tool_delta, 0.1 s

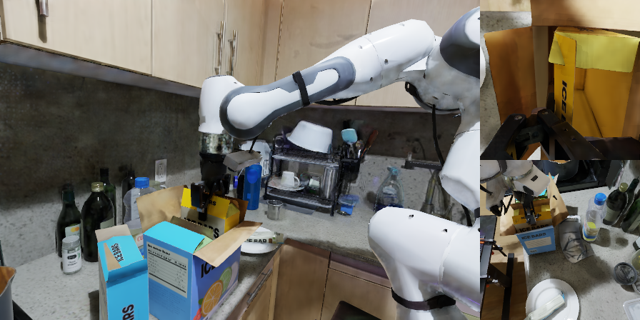R -59 249 587, 0 100 4, -48 4 -88, 68. Camera 478, 1 17 99, 100 -7 0

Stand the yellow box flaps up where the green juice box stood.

R502502493498503499499
